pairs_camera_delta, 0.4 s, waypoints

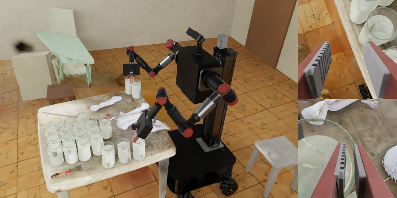R -141 -136 2173, 3 98 -18, -100 3 -2, 7. L -79 219 1463, -50 73 47, -4 -56 83, 31. Camera 1265, 0 -83 -56

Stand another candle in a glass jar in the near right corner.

R: position x=+0 y=+5 z=+4 rotation rx=+0.1 ry=+0.1 rz=+0.3 grip=-7 | L: grip=+1
